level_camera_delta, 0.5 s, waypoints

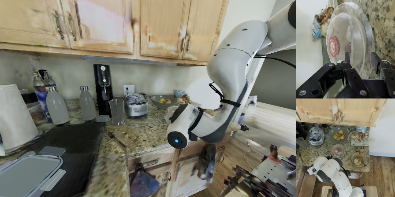R 241 331 538, 38 29 88, -9 96 -27, 41. Camera 392, 1 31 95, 100 -4 0

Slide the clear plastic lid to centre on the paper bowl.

R498486511529497490501
